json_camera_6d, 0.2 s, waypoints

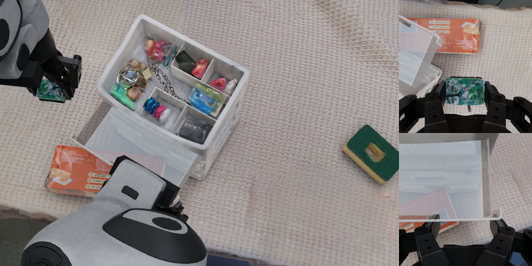R -70 109 715, 22 -8 97, 86 48 -16, 65. L -245 -73 702, -1 44 90, -99 -11 4, 46. Camera 854, 0 -32 -95
{"right": {"position": [-0.070, 0.109, 0.715], "rotation": [0.457, -0.871, -0.180, 0.861, 0.484, -0.158], "gripper": 0.065}, "left": {"position": [-0.245, -0.073, 0.702], "rotation": [-0.114, 0.891, -0.440, -0.993, -0.108, 0.039], "gripper": 0.046}}

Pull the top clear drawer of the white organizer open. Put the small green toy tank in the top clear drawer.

{"right": {"position": [-0.075, 0.118, 0.711], "rotation": [0.459, -0.869, -0.184, 0.858, 0.487, -0.161], "gripper": 0.050}, "left": {"position": [-0.228, -0.051, 0.682], "rotation": [-0.255, 0.865, -0.433, -0.966, -0.243, 0.085], "gripper": 0.020}}
